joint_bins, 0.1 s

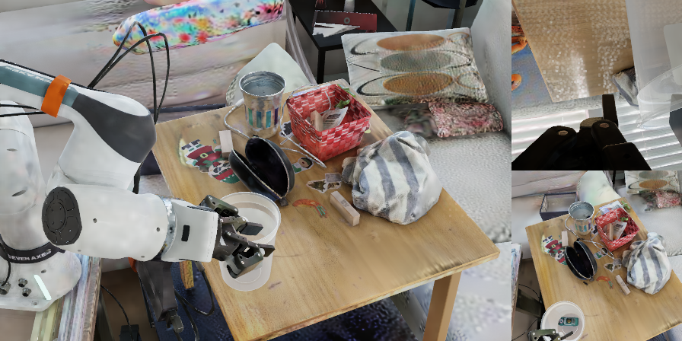R joints 15 -39 -57 -148 29 145 -76, 432 -234 134, 71 36 -60, -33 93 18, 39. Camera 376 -894 867, 6 74 -66, 100 -9 -1

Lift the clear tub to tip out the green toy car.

128 128 128 128 128 128 128 115
